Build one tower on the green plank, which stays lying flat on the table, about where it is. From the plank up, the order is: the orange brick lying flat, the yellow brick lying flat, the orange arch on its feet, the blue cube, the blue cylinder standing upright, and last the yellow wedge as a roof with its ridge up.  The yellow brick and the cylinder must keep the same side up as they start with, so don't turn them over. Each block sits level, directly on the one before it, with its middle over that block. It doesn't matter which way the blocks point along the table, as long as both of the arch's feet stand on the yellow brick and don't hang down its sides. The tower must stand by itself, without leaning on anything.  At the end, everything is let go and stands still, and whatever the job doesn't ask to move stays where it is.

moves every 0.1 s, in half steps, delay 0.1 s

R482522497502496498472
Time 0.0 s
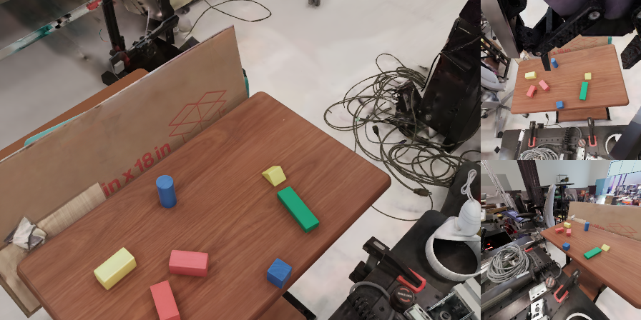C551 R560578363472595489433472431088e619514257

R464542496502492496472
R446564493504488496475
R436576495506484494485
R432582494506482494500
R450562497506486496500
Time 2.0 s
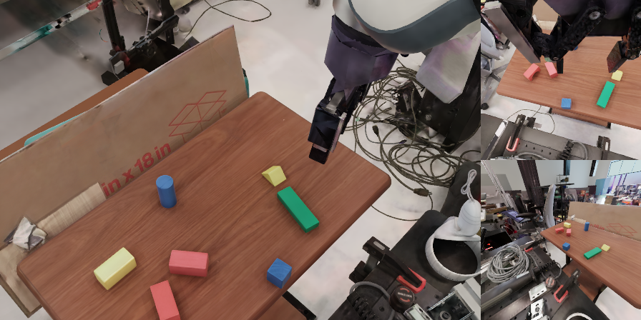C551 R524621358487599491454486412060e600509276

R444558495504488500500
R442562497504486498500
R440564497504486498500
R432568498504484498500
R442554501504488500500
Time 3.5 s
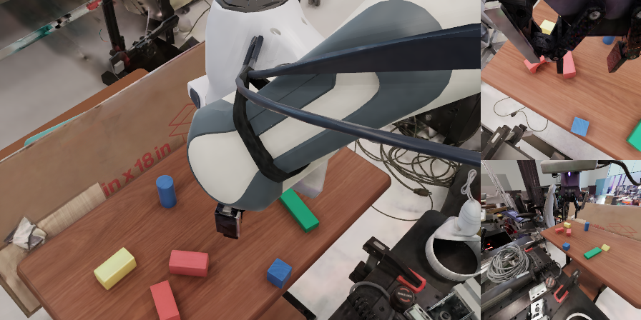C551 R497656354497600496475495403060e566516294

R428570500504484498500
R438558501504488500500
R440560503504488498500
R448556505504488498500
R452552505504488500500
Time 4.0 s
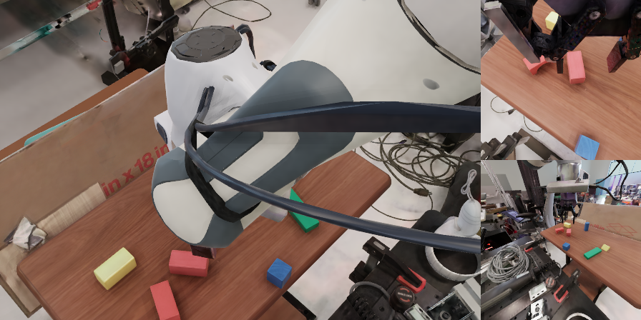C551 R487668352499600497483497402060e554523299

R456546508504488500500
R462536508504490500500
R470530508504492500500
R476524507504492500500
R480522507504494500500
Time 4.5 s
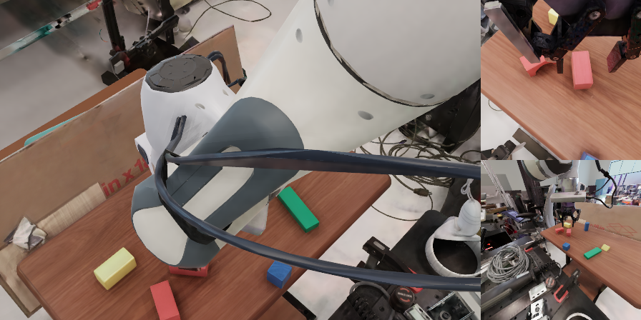C551 R483675352500600498486498401060e548528301

R482520507504494500500
R484518507504494502500
R484518505504494502500
R486516505504494502500
R488510505504494502500
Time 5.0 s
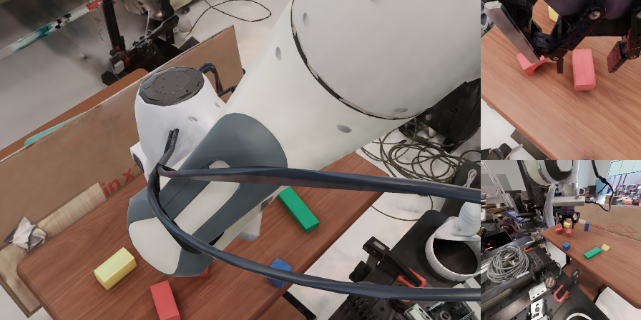C551 R481678352501600499487499401060e546530302

R488504505504494502500
R490500505
R490498505
R490498503
R492498504
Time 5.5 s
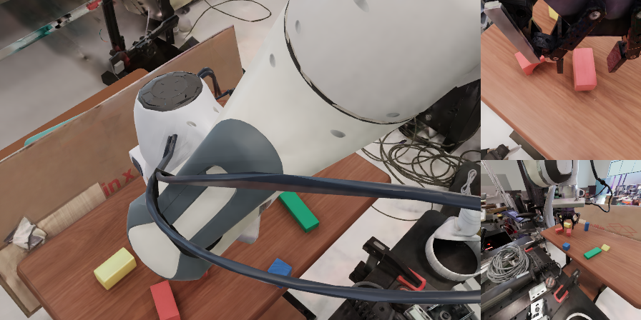C551 R481679353500600499488499401060e545531302

R492498502
R496500502
hold
hold
hold
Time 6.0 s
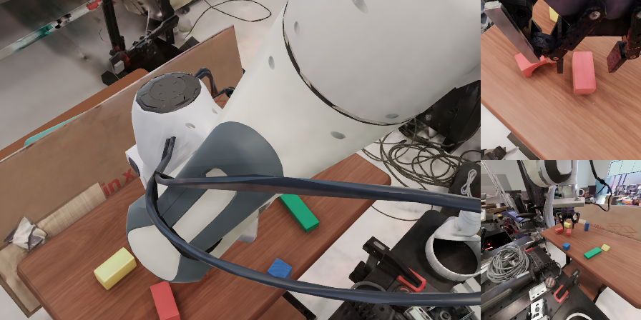C551 R480679353500600500490500400060e544532303

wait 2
R496514502
R494526504498502500500
R492536506
R492538506
R492528506
R494522504
R496518502
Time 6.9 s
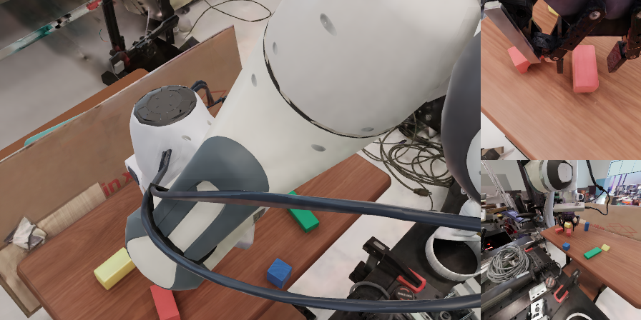C551 R479685354501600501491501400060e541535304

R496518502
R498518500
R498520500
R498516500
R498510500
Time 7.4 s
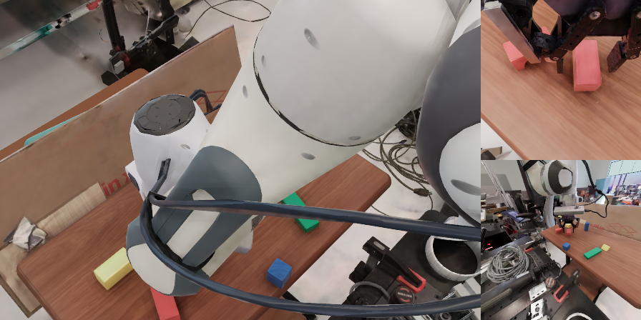C551 R479688354501600501491501400060e540537305

R498504502
hold
hold
hold
hold
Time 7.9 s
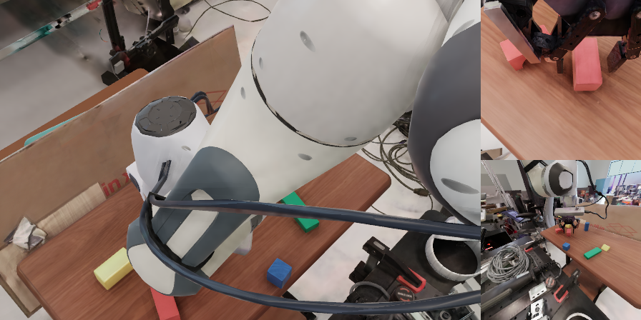C551 R479688354500600500489500401060e540537305

hold
hold
hold
hold
hold
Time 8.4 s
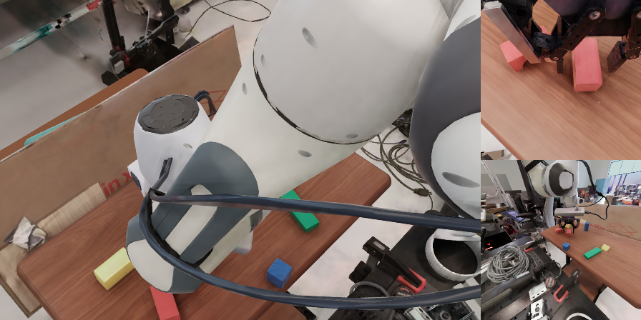C551 R478689354500600499489499401060e540537306

hold
R502500498500500498460
R502500498500500498460
R502500498500500498460
R502500498500500498460
R502500498500500498464
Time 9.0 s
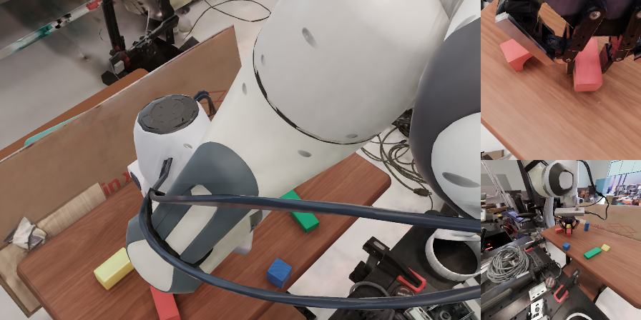C551 R478688354500600499489499401029e540537306

R502500498500500498471
R502500498500500498471
R502500498500500498471
hold
hold
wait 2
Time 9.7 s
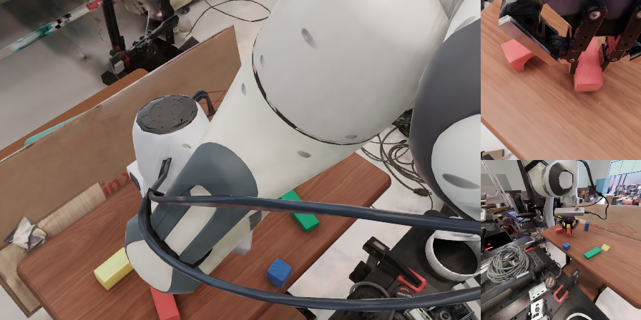C551 R478688354500600499490499401029e540537306

hold
hold
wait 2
R504480504502506500490
R506458504502510500490
R527444517502522500490
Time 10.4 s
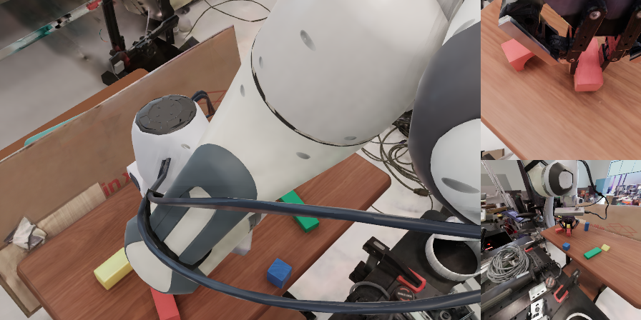C551 R479687354501600500486500401029e541536305

R547434526500534502490
R570442536500542502490
R586452537500546502490
R575466526498538504490
R575476526498540504490
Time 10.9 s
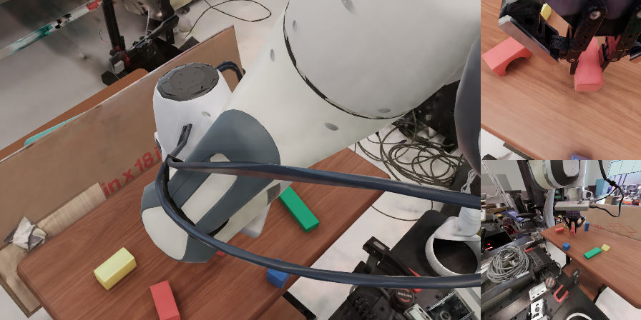C551 R491680363502600501463501407029e545532304

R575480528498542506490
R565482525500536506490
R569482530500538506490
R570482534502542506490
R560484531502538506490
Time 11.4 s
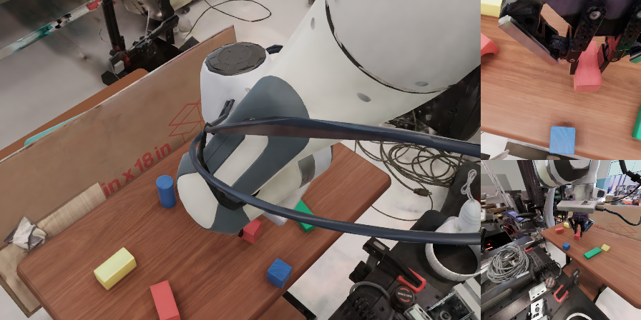C551 R503680369503600499444501417022e549529305

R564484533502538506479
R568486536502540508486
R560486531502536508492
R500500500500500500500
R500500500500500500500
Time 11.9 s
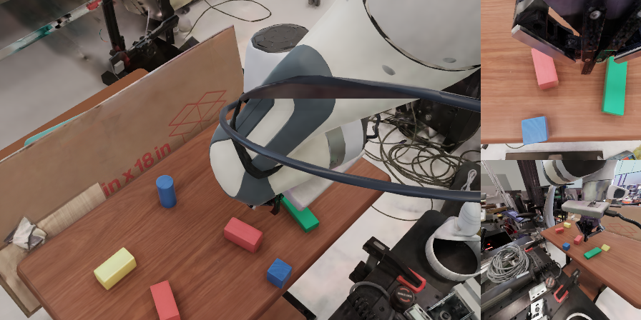C551 R515679375503600498428501431000e552528307

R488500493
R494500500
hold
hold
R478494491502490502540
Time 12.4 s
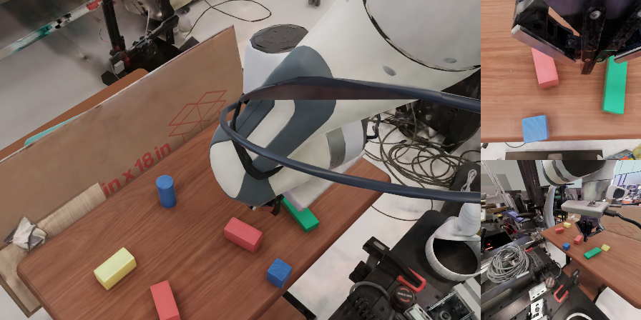C551 R513679374503600498429501429000e552528307

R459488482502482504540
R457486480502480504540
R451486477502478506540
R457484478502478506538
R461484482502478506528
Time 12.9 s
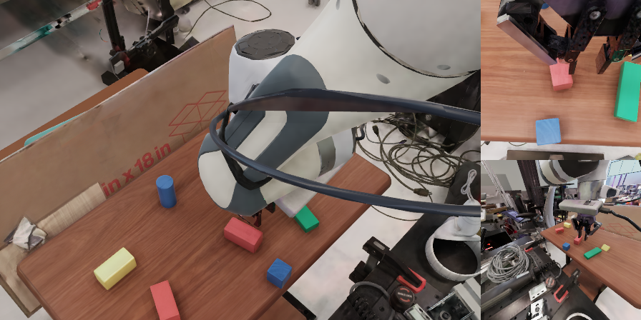C551 R506679370503600499436500423046e551528306

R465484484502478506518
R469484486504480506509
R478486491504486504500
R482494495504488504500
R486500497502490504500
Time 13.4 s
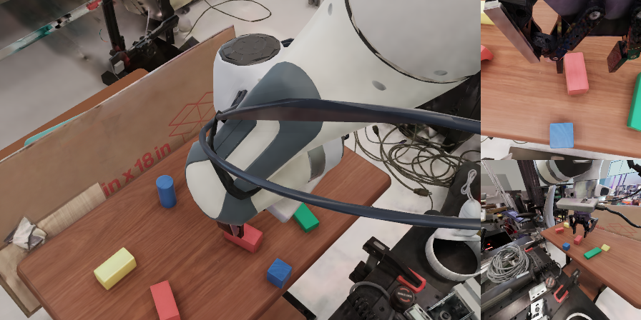C551 R503678368502600499441500419060e551528305

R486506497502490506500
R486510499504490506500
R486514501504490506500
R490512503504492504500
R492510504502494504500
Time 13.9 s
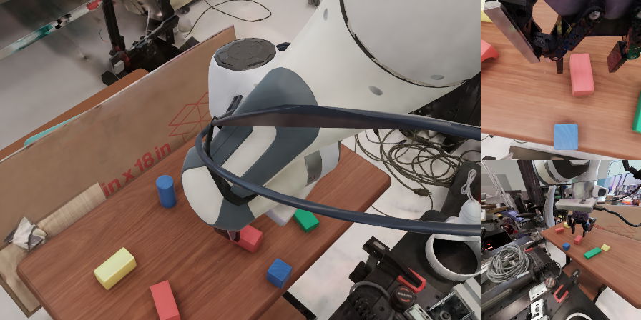C551 R501679366502600499444500417060e550528305

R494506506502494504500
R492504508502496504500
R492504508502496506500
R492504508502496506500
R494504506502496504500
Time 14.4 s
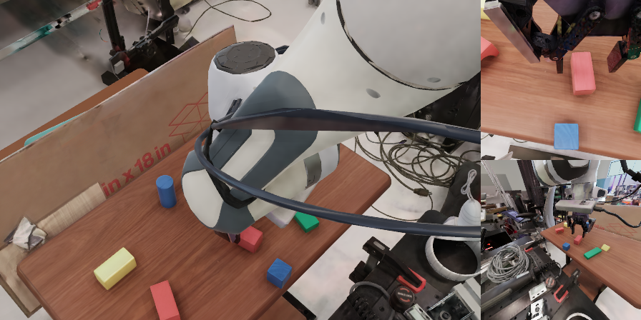C551 R501679367501600499445500417060e550529305

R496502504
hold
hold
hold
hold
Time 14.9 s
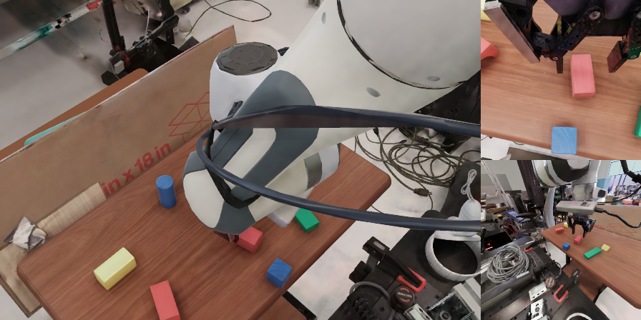C551 R500679367500600500446500416060e550529306

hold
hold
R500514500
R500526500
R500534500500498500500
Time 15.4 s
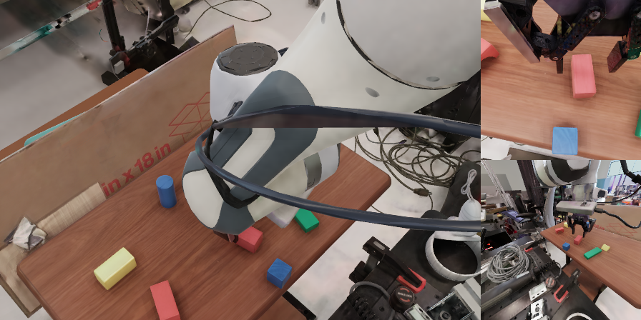C551 R500680367499600500446499416060e550529306

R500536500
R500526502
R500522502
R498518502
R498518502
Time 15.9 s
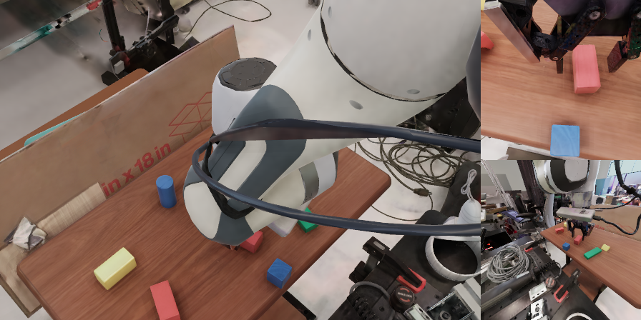C551 R501685367500600500446500416060e547532308

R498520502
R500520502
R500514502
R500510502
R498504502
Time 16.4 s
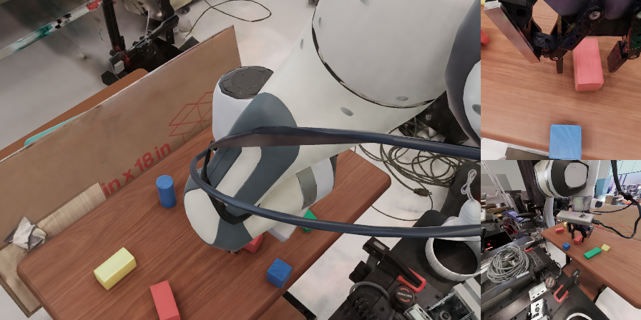C551 R501688367500600500446500416060e546534309

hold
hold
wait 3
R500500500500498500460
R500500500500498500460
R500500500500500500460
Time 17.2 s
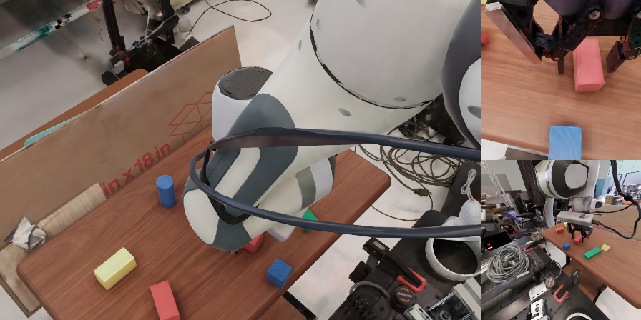C551 R500688367499600500447499415047e546534309

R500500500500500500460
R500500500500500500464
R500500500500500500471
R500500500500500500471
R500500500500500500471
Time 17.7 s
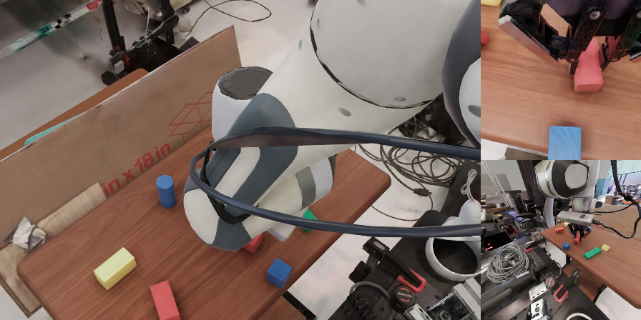C551 R500688367499600500447499415029e547534309

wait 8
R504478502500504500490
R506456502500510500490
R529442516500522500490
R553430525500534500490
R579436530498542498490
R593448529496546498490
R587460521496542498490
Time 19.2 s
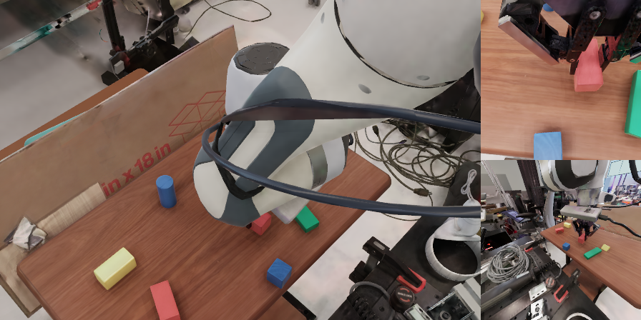C551 R507681375499600502433501426029e550531309

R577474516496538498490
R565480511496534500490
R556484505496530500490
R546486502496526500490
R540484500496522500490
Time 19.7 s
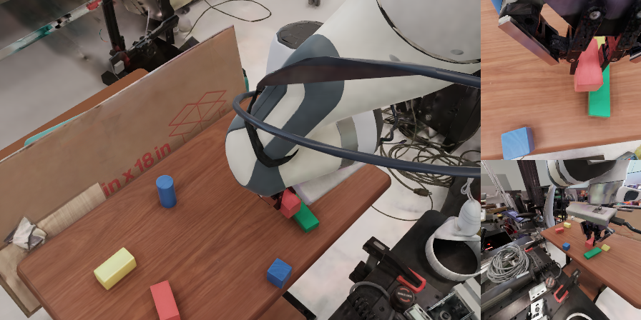C551 R519680381499600502421501439029e554529310

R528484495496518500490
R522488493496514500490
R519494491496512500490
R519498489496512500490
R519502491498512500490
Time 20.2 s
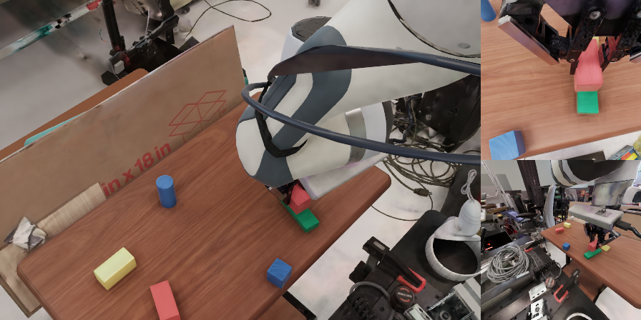C551 R522680382499600501417500444029e555529311

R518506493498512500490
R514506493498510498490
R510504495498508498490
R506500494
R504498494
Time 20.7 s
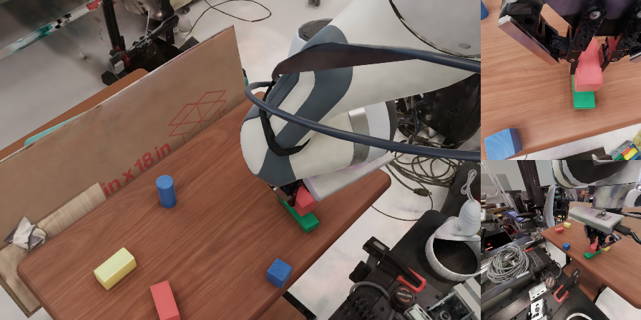C551 R524682382499600500415500447029e555529312

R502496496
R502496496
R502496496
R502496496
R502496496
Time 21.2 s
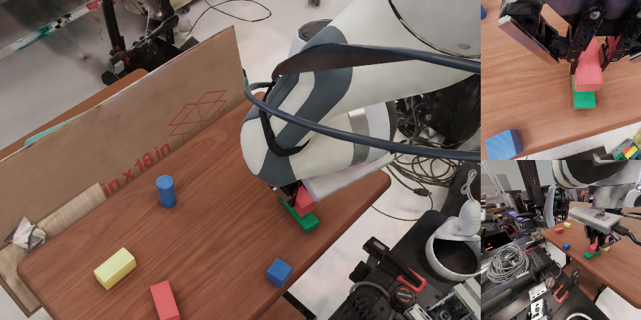C551 R524682382499600500414500449029e555529312

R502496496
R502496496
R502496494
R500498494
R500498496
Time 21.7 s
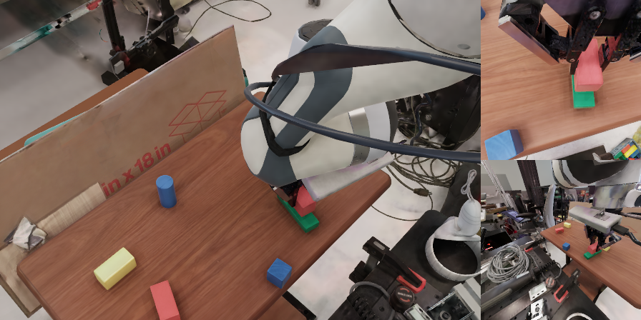C551 R525682382500600500414500449029e554529311

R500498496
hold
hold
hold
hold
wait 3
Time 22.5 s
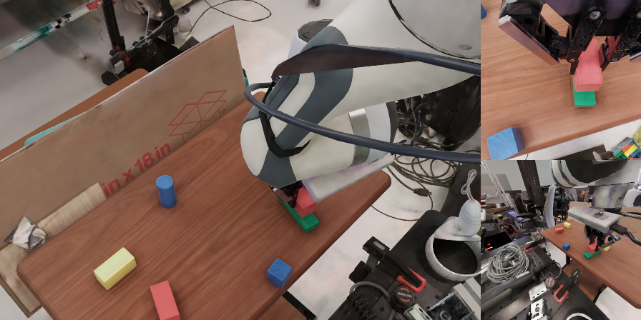C551 R525681381500600500414500449029e554529311

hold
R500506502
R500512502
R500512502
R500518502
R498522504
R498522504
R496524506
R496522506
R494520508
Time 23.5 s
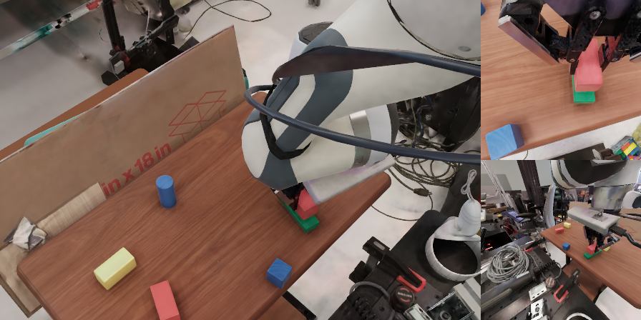C551 R525682380501600499414500449029e554529311

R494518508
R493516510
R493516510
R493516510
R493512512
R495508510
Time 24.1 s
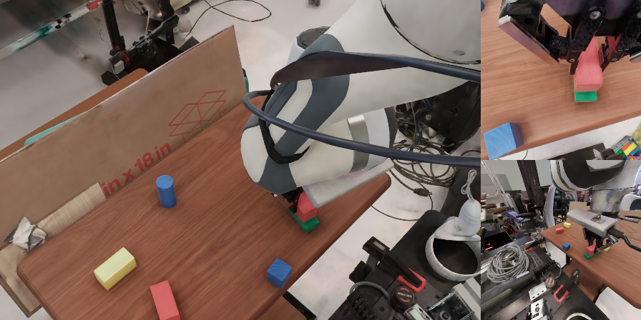C551 R525684380501600500414500449029e554530312

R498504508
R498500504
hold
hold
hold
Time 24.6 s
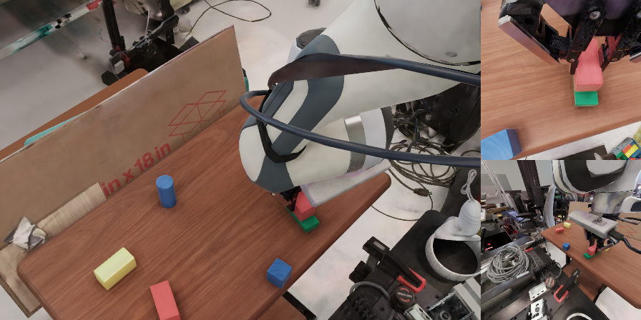C551 R525685381500600500414500449029e553531313

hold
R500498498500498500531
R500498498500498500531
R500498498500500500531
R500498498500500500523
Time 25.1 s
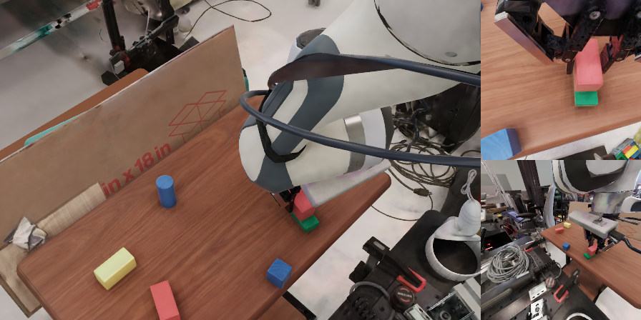C551 R524685381500600500414500449047e553531313

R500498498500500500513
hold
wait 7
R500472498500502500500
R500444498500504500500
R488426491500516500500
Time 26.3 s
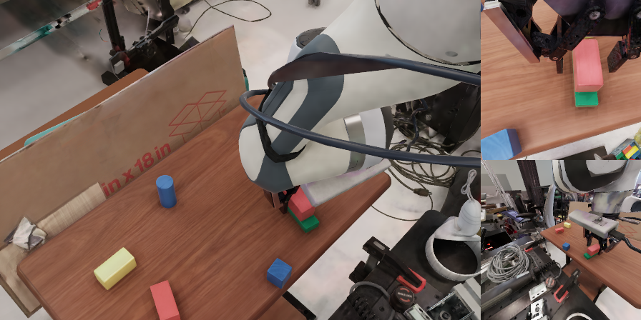C551 R523682382499600501414500449060e554529311

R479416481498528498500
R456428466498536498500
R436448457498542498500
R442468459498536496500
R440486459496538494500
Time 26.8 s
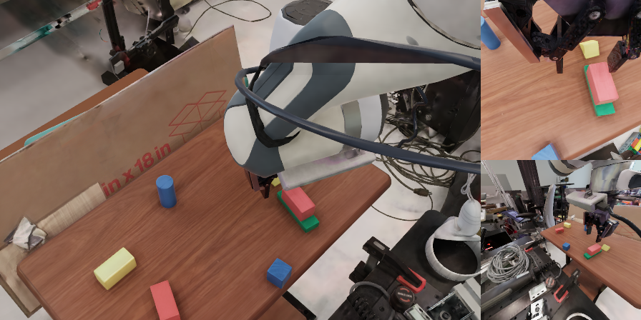C551 R512671377497600501405497468060e555525304

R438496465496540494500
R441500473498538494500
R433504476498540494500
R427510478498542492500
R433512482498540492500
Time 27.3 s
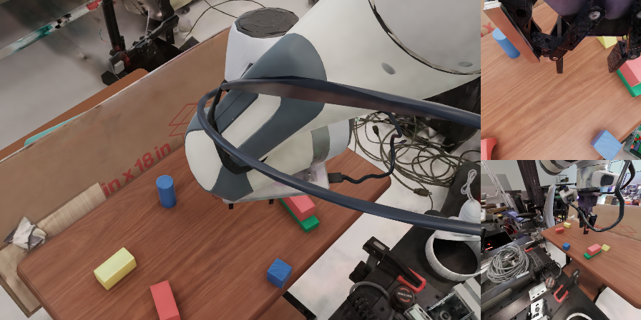C551 R499670370497600501400497491060e550526299

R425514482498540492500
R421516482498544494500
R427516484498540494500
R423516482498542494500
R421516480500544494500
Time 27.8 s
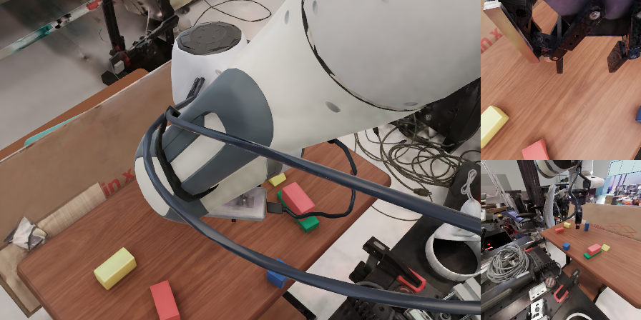C551 R486671365497600500401497512060e544529296

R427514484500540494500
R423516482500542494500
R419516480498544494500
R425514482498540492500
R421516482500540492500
